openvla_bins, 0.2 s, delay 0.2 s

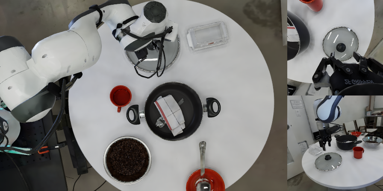R 31 -229 1272, -1 7 100, -49 -87 5, 72. Camera 1386, 1 -7 -100

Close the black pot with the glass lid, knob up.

128 128 129 128 128 128 216
